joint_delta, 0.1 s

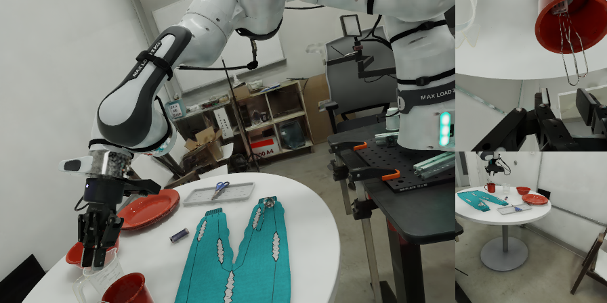R joints -10 60 36 -83 6 158 -66, 759 300 168, 25 56 -79, -91 42 1, 35. Camera 346 679 439, 21 -93 -30, -95 -11 -30

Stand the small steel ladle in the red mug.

R484390475387486480532499
